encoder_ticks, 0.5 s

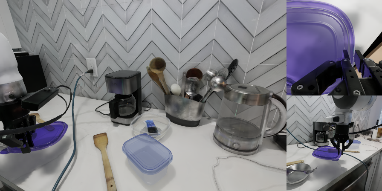R joints 3 -33 12 -155 7 123 -123, 344 91 92, -1 -2 -100, -74 -68 2, 16. Camera 242 -422 400, 78 51 -36, 53 -84 -3
2085,1678,2185,281,2125,3452,646,16

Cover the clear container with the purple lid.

2092,1668,2170,292,2134,3443,622,0
